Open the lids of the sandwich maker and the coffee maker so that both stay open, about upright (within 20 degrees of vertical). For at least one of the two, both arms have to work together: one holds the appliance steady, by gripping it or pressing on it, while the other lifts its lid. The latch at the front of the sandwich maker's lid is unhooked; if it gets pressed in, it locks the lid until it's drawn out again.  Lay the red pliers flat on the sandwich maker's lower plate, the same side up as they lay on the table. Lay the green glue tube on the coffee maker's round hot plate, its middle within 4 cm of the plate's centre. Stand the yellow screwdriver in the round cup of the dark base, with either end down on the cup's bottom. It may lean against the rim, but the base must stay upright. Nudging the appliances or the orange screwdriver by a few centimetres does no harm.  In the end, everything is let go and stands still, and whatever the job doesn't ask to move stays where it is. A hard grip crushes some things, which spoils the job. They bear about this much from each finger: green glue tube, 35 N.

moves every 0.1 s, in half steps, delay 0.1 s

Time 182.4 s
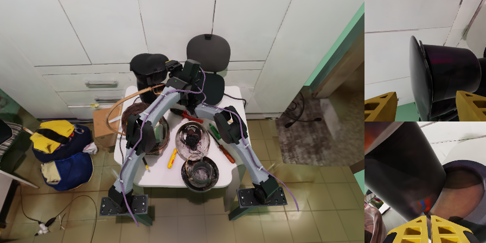C557 R471722438422525557561553559000 L482675436451527583514596477051

R506506501500492498500 L485502507506492503500
R506506503 L485506507504492504500
R506508501 L483502506504492502500
R502512498 L485500505504492502500
R498514496 L489504505502494502500
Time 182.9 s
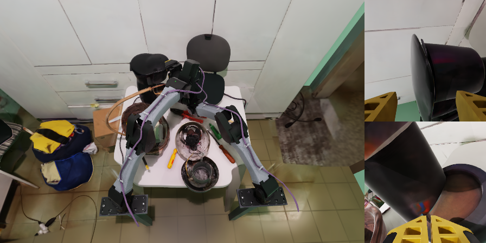C557 R472721439420524555559552562000 L481675437449525582513597479051

R498512496 L496506504
R498510496 L502506502
R498504498
L502496498
L502492498
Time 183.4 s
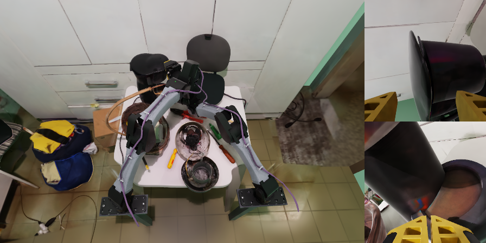C557 R472722438420526554559552562000 L479676438447524581512597479051

L502492498
L502494498
L502492498
L502492498
L502494498
L502494498
L500496498
L502496498
R495510508 L493494507
R491520513500504500500 L486492517
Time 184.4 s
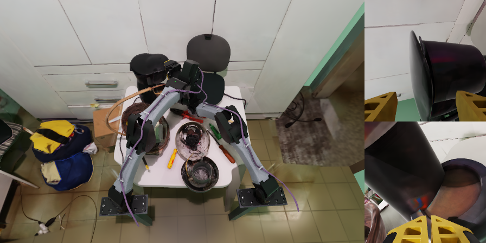C557 R472723438420526554559552562000 L479676438447524581513597479051

R491528511 L480492524
R497536506 L475502532
R502534502 L477510534496502502500
R502526502 L483512531494504501500
R502524502 L480500524498502496500
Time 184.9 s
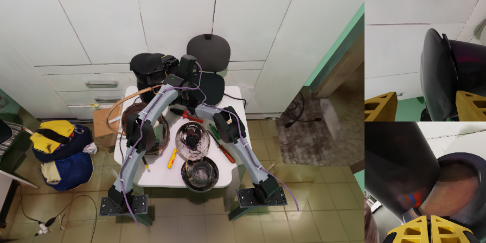C557 R472726440420526554559552562000 L477670440447521582515598484051

R502526500 L478488518503500490500
R502524500 L475480512510498483500
R502524500 L481474506516498475500
R502524500 L480466504525502466500
R502524500 L470442503536504457500
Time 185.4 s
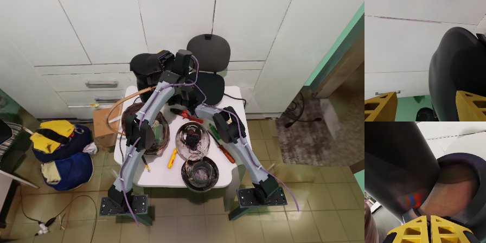C557 R472727440420525554559552562000 L473665443446519582522597492051

R502524500 L454416498547510446500
R502524500 L442382492558516435500
R502522500 L433368489563520428500
R502522500 L437364488566524424500
R502522500 L441378486558528421500
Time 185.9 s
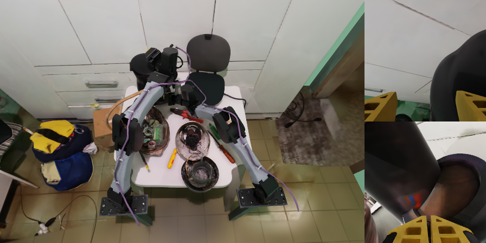C557 R472727440420524555558552562000 L462658443453516587547588510051

R502522500 L443398486548532420500
R502522500 L439418488540536419500
R502524500 L435430488534536417500
R502522500 L433442485530538417500
R502522500 L437450484526538418500
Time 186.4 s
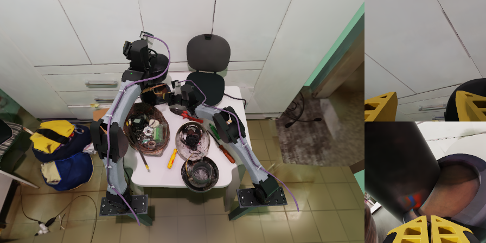C557 R472727440420524555558552562000 L445644442467511594581554522051

R502524498 L450462481521538424500
R502524498 L462468480519536431500
R502522500 L484472480515532445500
R502524500 L498472482514530457500
R504502496 L515464453513522471511
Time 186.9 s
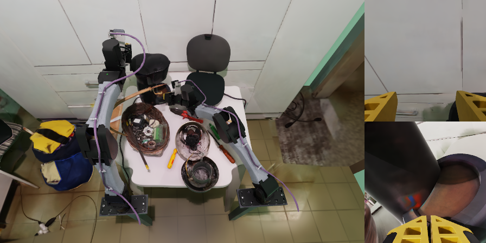C557 R472727440420524555558552562000 L430642441481513597597519516051

R507482495494502495500 L523458424512516481511
R511450489496500496500 L531444390513512487518
R518420484498500498500 L535428371517510490513
R542404464497498492500 L547444350515512491500
R561384448501494488500 L558470337511514491494
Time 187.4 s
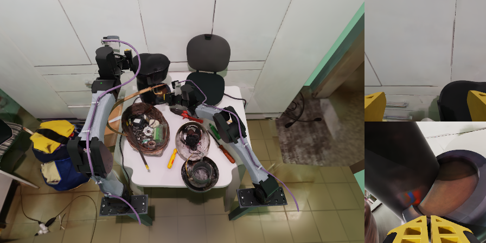C557 R473727438420528554560553561000 L431640427488515598599508511073

R593372429506488480514 L561504329507514493486
R622372423508486475510 L555520330505512492488
R647398416509482467516 L552536334503514492489
R658426409506480462508 L548546336503514492492
R655458396504476458514 L546558340501516494493
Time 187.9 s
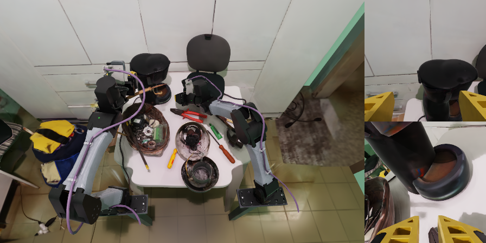C557 R493714426425542551566543562016 L443642393498512599600505501055

R651480388500472454509 L545564346499518494500
R648492382500470454513 L539560367499520494500
R648496380502468454509 L533556385499520494500
R646504380502470454515 L526552416498516496500
R640510381504472456511 L524548438496516498500
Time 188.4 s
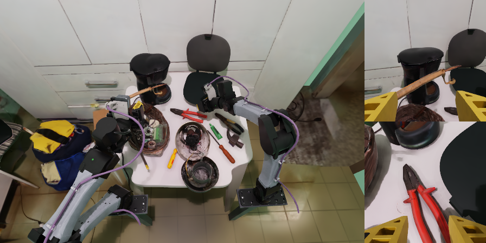C557 R524713410435563544569523569037 L453648364514506599599501486050

R620524383504476458506 L511538467496508500500
R603536385504482460500 L505532486494504499500
R567550394501484464500 L503530494494502501500
R539558403499486470500 L503526494494502501500
R518550421496488478500 L503526494494502499500
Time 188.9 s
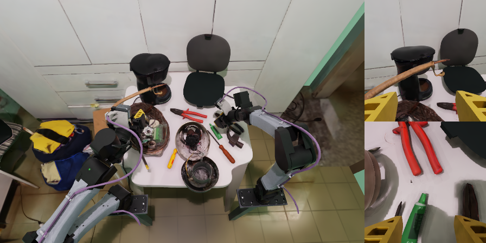C557 R544722391448577538565507576045 L455650358518505598598500482050

R506538436498490484500 L505526494494504499500
R498508462503492492500 L505520494
R500490478506496497500 L504512496
R501478490508498499500 L504504496
R501476492508498501500 L504502498
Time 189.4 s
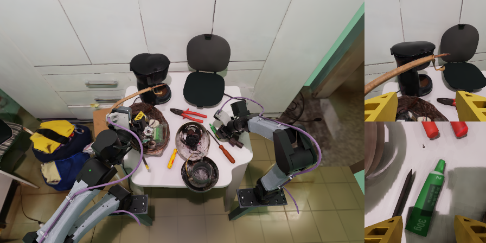C557 R546731382454583531562505578045 L454653358517507598598500483050

R499476490508498501500 L504500498
R499476490508498501500
R499478492506498501500
R501488494
R501498494
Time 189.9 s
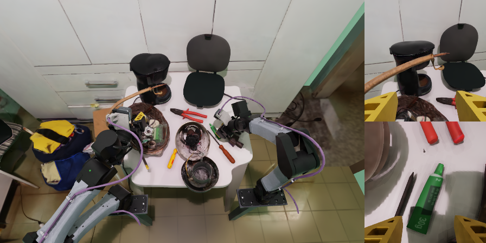C557 R545728382454582534562502579045 L455653358518508598598499482050

R503504494
R503504494
R503504494
R502502496
R500502496
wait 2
R498470516495504510495
R495438534492508519495
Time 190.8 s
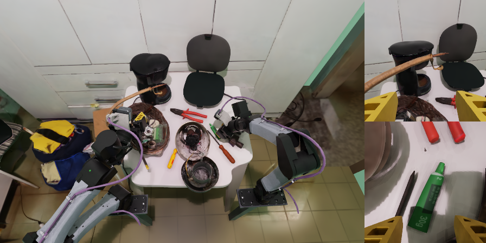C557 R546729381454582533561502579045 L455653357519508598598499481050

R467394587503514532486
R443366633512520543488
R404384641512522547484
R379416633507520549490
R352440622505518551486 L503498532496484520500
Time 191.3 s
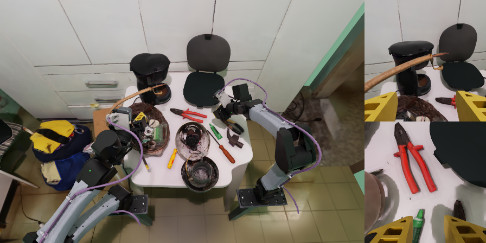C557 R540710397447573543567506574025 L455653357519508598598499481050

R336444621509518553490 L506498563492468541500
R333448623511520557489 L538496602484460563500
R335452625514522560494 L560492624481458574500
R337470623512522559493 L568484631482460579500
R338486621510520561500 L562482627484460583500
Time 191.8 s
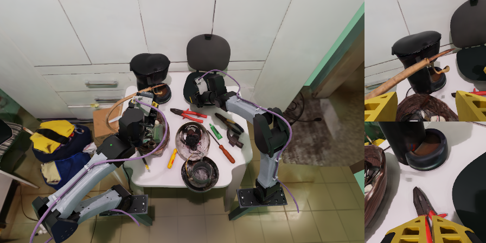C557 R506705417432554549568525569001 L466656375502523597596527491050

R353512610506518559500 L555480620486462585500
R366534600503514557500 L555480618488466587500
R398550583501512548500 L553496618483470589500
R419558571500510542500 L551508619479472592500
R442546555503508532500 L541522618477478590500
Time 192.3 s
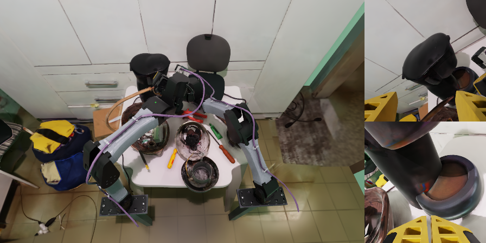C557 R481715432423538552564543564000 L482653400476526594576565501050

R455532546505506527500 L529536619475480590500
R471506531508506521500 L499558616470484583500
R482490524508504517500 L470572620468484577500
R488484519509504515500 L438586601465486567500
R490486519509504513500 L426592581466488559500
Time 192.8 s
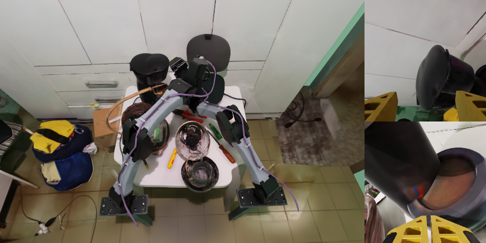C557 R474725437421533553561551560000 L492660425460522589540592496050

R490490519509504511500 L437578552471490545500
R490492517509504511500 L456564538479492532500
R492496515507502509500 L479552526486496521500
R495502508505502507500 L492546519491496513500
R498502504 L496538516493496509500
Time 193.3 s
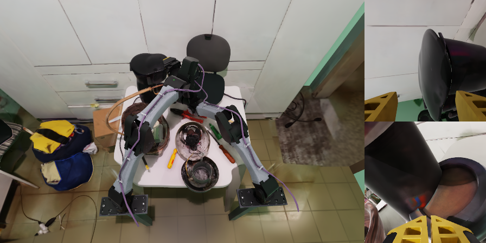C557 R473723439421527554560552561000 L480670435450524583517597482050

R498496502 L495536514495496508500
L497534514495496508500
L495530514495496506500
L495528512497496506500
L493514507
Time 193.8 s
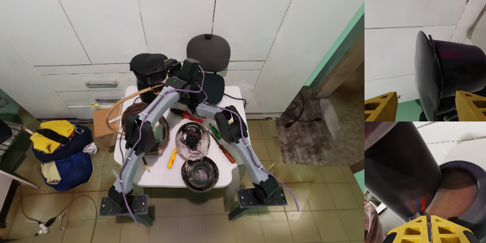C557 R473723439421525555559552561000 L481674437449525583514597479050

L494494501
R502504500 L496488500
L496490498
L496494498
L498494498
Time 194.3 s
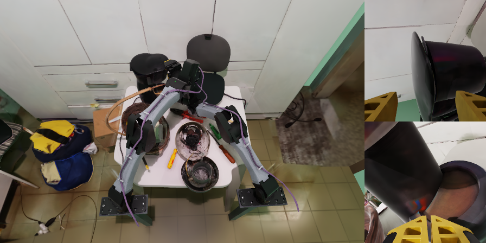C557 R473723439421525555559552561000 L480675438448524582513597480050

L498496498
L498498498
hold
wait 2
L500496498
L500496498
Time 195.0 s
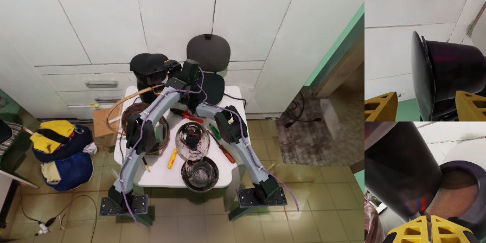C557 R473723439421525555559552561000 L480675438448524582513597480050

L500494498
L500494498
R496512504 L493494507
R487524507 L487492515
R489530507 L482492524
R492532503 L479490530
R496526498 L485496535
R498526498 L493514535496506500500
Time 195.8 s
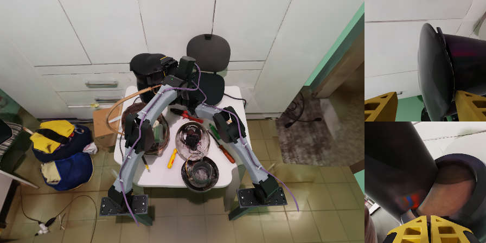C557 R472727440421526555559552561000 L475671439446522581514597483050

R496524498 L503528530494506499500
R498524498 L508530523494506501500
R498526496 L512528517494506501500
R498526496 L515526513494508499500
R498526496 L515526513494508499500
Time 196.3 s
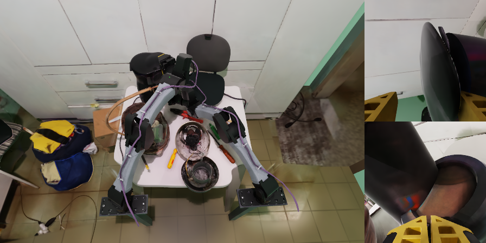C557 R472727441420524555559552562000 L473671442445522581514598483050

R498526496 L515526513494506499500
R498526496 L513524511496506500500
R498526496 L509520507496504502500
R498526496 L506522503494504501500
R498526496 L506520503494502501500
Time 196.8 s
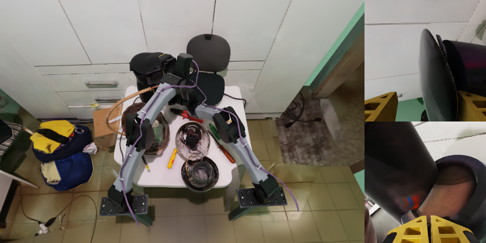C557 R472727441420524556559552562000 L474671443447522582514598483050

R498524496 L504520502
R498526496 L504520502
R498526496 L502520500
R498524496 L502518500
R498526496 L502518500
R498526496 L502518500
R498526496 L502518500
R498526496 L502518500
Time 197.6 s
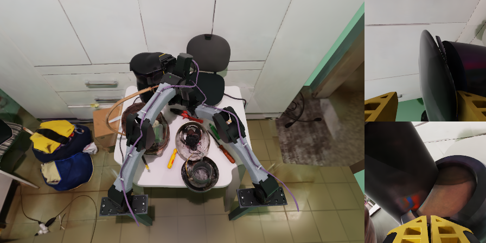C557 R472727441420524556559552562000 L474671443447522582514597483050

R498526496 L502518500
R498526496 L502516500
R498526496 L502516500
R498526496 L502516500
R498526496 L502516500
R498526496 L502516500
R498526496 L502516500
R498526496 L502514500
R498526496 L502514500
R498526496 L502516500
R498526496 L502514500
R498526496 L500500500498500500500
R498526496 L500486502500500498500
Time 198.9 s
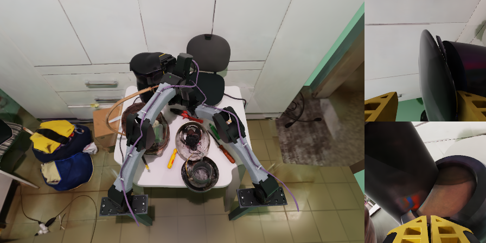C557 R472727441420524556559552562000 L474671443447522582515597483050

R498526496 L496470500509498491500
R498526496 L490456499518496484500
R498526496 L482438496527496472500
R498526496 L474418496536496465500
R498526496 L462396494546498456500
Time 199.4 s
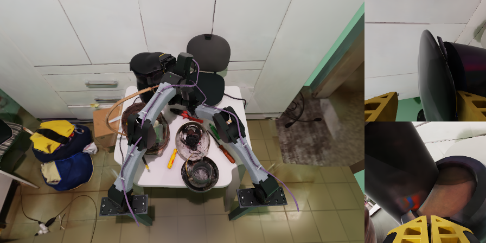C557 R472726441420523556559552562000 L474671444446523581519597485050

R499526494 L452374495555502447500
R499526494 L436352494564508436500
R499526494496500496500 L421328490573510429500
R499528494494500495500 L405312485578512421500
R499528494494500495500 L389292479581508415500
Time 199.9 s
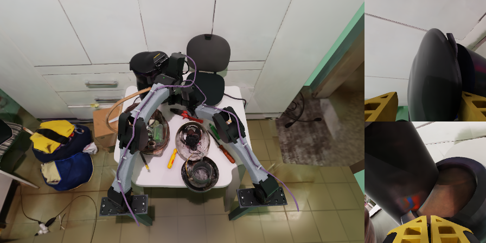C557 R472726441420522556559552562000 L471671444458525587543590495050

R499524494494498495500 L382282475577508409500
R499524492494498495500 L387274467576510405500
R499524492494498495500 L398274458574514405500
R499524492492498495500 L402276452572516404500
R499524492492498495500 L404292451567516408500
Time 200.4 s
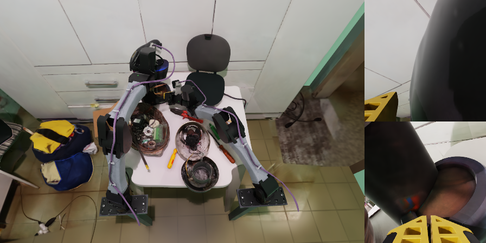C557 R472727441420522557559552562000 L450663445472528592580560505050

R499524492492498495500 L406308453563516412500
R499524492492498495500 L420324454558516423500
R499524492492498495500 L432330453555514433500
R499524492492498495500 L434336453553506451500
R499524492492498495500 L434340453550498465500
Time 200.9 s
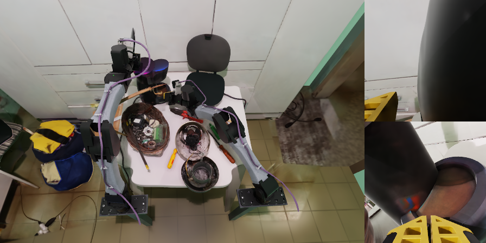C557 R472726441420522556559552563000 L437658444494529596599511503050

R499524492492498495500 L446340453548494481525
R499524492492498495500 L454342455545490494525
R499524492492498495500 L466340455544490500513
R499524494492498495500 L486334454546494502500
R499522494492500495500 L488334455546494502500
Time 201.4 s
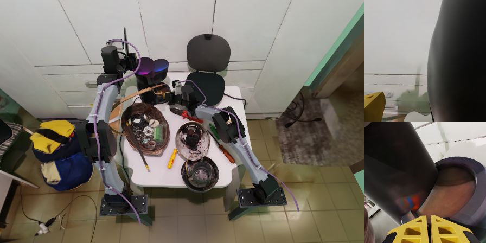C557 R472727441420522556559552563000 L430659444495528596600498505074

R499522494492500495500 L488334455546494502500
R501522494492500495500 L490338457546496502500
R501522494494498495500 L490354461542496502500
R501522494494498495500 L491386471534496501500
R499522494492498495500 L492426483524496502500
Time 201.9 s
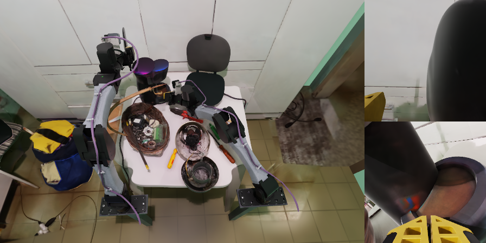C557 R472727441420522556559552563000 L430645440495516599600498505074

R499522494492500495500 L492466495512496501500
R499522494494500495500 L494494503
R499522494494498495500 L496504504
R499522494494498495500 L498504504
R499522494492500495500 L498506504
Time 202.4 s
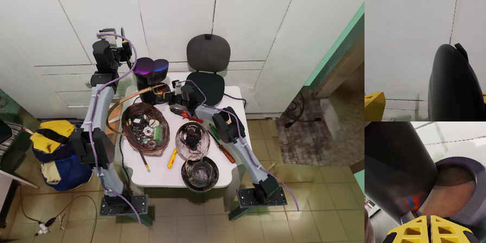C557 R472727441420522556559552563000 L429638439494508599600497507074

R499522494492500495500 L498506504
R501522494494500495500 L500506504
R501522494494498495500 L500506504
R499522494492498495500 L500506504
R499522494492498495500 L500504504
R499522494492500495500 L500504504
R499522494494500495500 L500504504
R499522494494498495500 L492506501501500494492
R501522494492498495500 L482508500501502486492
R499522494494498495500 L476510500502502482489
R499522494494500495500 L478514498502504478493
R499522494492500495500 L494516499500506482500
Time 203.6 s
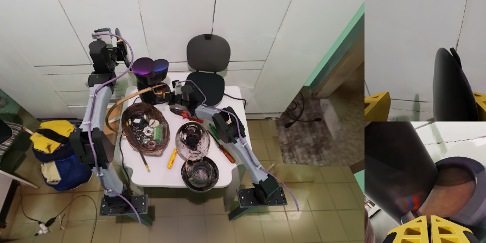C557 R472727441420522556559552563000 L424637438490507599599494510063

R501522494492498495500 L508516499499508488500
R499522494494498495500 L516512498499510492500
R499522494492498495500 L518512498499510494500
R499522494492500495500 L516512498499508494532
R499522494494500495500 L516512498499508494532
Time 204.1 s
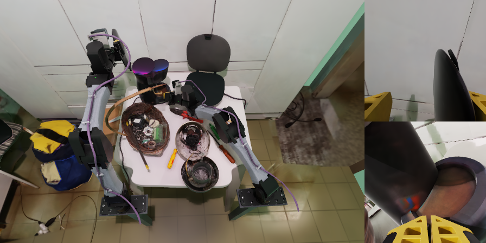C557 R472727441420522556559552563000 L422638439490507599599489510068

R499522494494500495500 L514508497498508496517
R501522494494498495500 L513498495500506498500
R499522494492498495500 L509492495
R499522494492500495500 L505492494
R499522494492500495500 L503492494
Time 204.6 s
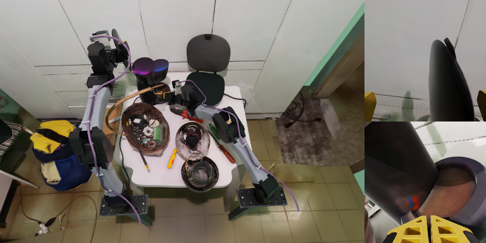C557 R472727441420522556559552563000 L424640439494509599599487507092

R501522494492498495500 L503490494
R499522494494498495500 L503490494
R499522494494498495500 L503488494
R499522494492500495500 L500492496
R499522494494498495500 L500496498
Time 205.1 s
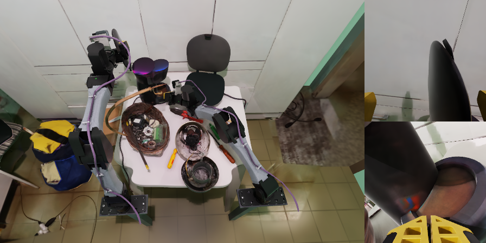C557 R472727441420522556559552563000 L424640438494508600599487507092

R501522494494498495500
R499522494494500495500
R499522494492500495500
R499522494492498495500
R499522494492498495500
R499522494494500495500
R499522494494500495500
R499522494492498495500
R499522494492498495500
R501502490493498493500 L503500472
R503482488491498493500 L506498442
R510450483493498493500 L511490409500498502494
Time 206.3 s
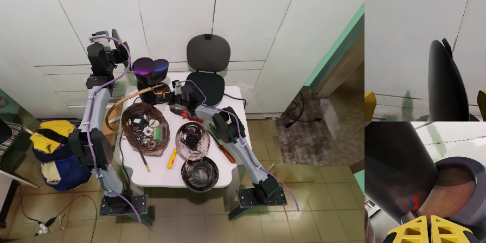C557 R472727441420522556559552563000 L424641436494509599599487507092

R514416477494496495500 L515468389504496502494
R538398459497494490500 L529474366504498504485
R557378447503492488500 L542496353499500508489
R593358435510488483514 L553528348495502510484
R615332433520484482510 L557544351491504511489
